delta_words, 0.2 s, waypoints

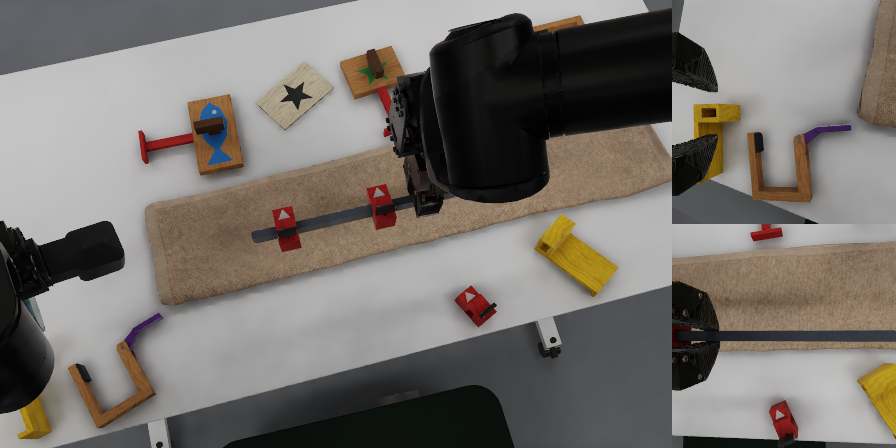R 103 721 297, 0 100 0, 23 0 -97, 10. L -372 758 124, -20 97 -10, 46 0 -89, 44. Camera 856, 0 94 34, 100 0 0

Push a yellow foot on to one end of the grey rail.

R away 1 tipaway 0 close 10 L left 14 down 4 near 7 tipnear 1 ccw 1 tipleft 1 close 1
